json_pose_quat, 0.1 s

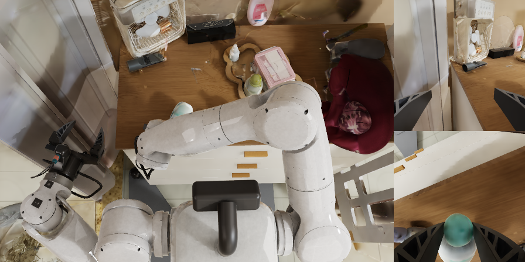R 303 114 66, 40 -9 -91, 36 93 7, 35. L 295 359 117, 93 -27 -26, -28 -96 2, 90. Camera -16 60 1083, 29 -1 -96, -2 -100 1
{"right": {"position": [0.303, 0.114, 0.066], "rotation": [0.211, 0.188, 0.959, -0.006], "gripper": 0.035}, "left": {"position": [0.295, 0.359, 0.117], "rotation": [0.092, 0.785, -0.105, 0.603], "gripper": 0.090}}

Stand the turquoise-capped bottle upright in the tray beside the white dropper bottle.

{"right": {"position": [0.321, 0.102, 0.080], "rotation": [0.178, 0.267, 0.947, 0.012], "gripper": 0.000}}
